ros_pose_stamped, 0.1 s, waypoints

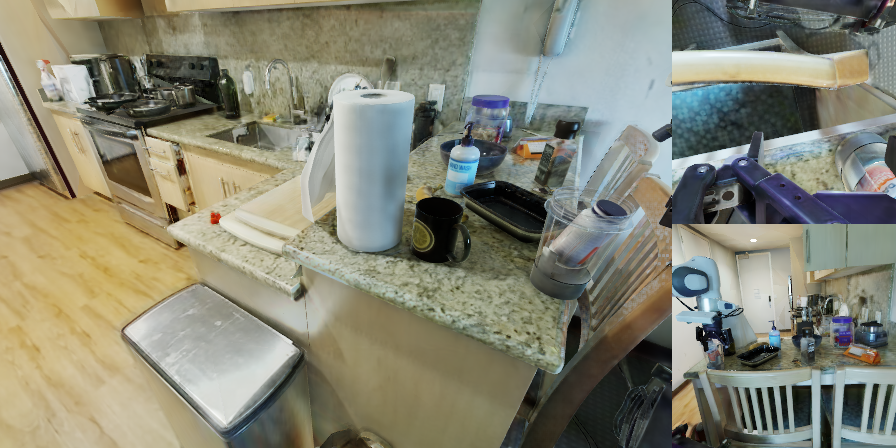R 300 -52 129, 0 8 -100, -11 99 8, 88. Camera 266 594 381, 69 -51 -52, -60 -80 -2
pose: {position: {x: 0.2999, y: -0.0518, z: 0.1289}, orientation: {x: -0.055, y: 0.998, z: 0.040, w: 0.004}}
gripper: {position: 0.0878}

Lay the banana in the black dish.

pose: {position: {x: 0.3034, y: -0.0626, z: 0.1318}, orientation: {x: -0.055, y: 0.998, z: 0.040, w: 0.004}}
gripper: {position: 0.0540}
